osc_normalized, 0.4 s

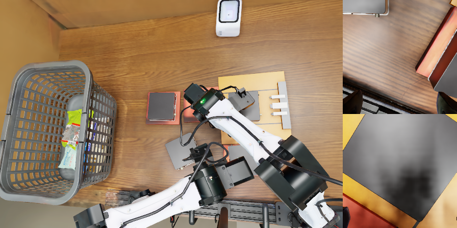R 317 -15 58, 18 -26 -95, -82 -58 0, 99. L 107 36 101, 5 2 -100, 45 -89 0, 68. Camera 145 -11 858, 21 24 -95, 4 -97 -24

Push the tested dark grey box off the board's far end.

[-0.006, 0.013, 0.001, -0.003, 0.003, -0.002, -0.95, 0.000, 0.000, 0.000, 0.000, 0.000, 0.000, -0.33]
